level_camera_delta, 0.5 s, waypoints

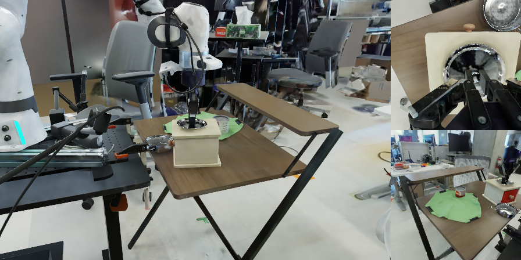R -10 350 963, -3 100 -2, -7 1 100, 17. Camera 486, 0 37 93, 100 0 0

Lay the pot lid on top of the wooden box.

R511507498502500497483
